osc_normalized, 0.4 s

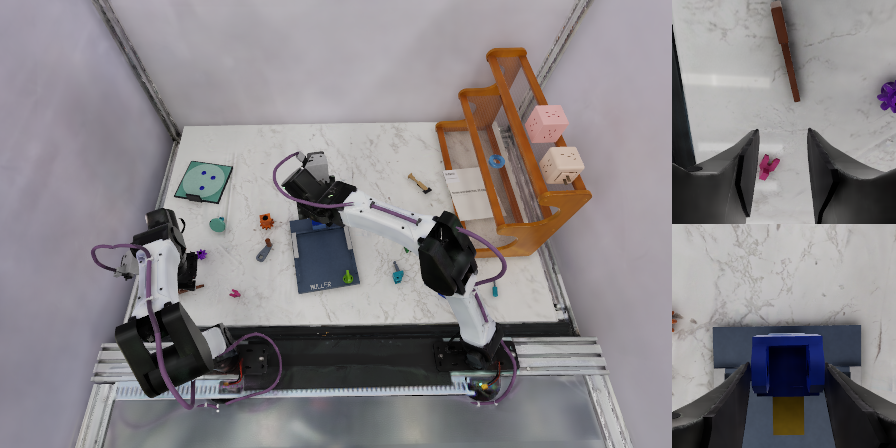R 370 83 123, 72 11 -69, 15 -99 -1, 50. L 176 403 80, 0 34 -94, 100 8 3, 33. Camera -167 28 953, 50 0 -87, -1 -100 -1

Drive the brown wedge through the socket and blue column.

[0.009, -0.004, -0.010, -0.001, 0.002, -0.005, -0.18, 0.012, 0.050, -0.088, 0.092, 0.026, 0.086, 0.24]
